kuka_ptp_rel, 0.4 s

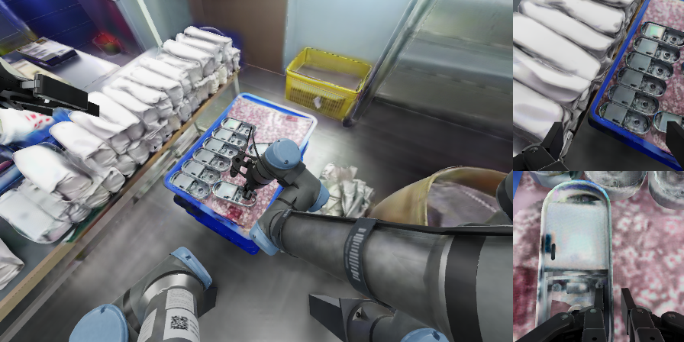R joints -38 -112 -126 -9 99 -21, 410 81 20, 10 39 -91, 96 -27 0, 18. L joints -45 -55 -109 -86 70 40, 375 368 419, 47 0 -88, 1 -100 1, 88. Camera 129 6 654, 49 5 -87, 6 -100 -3

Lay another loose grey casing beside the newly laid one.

R: PTP_REL {A1 0.05, A2 -0.02, A3 0.00, A4 -0.12, A5 -0.03, A6 0.04}
R: GRIP(0.4)
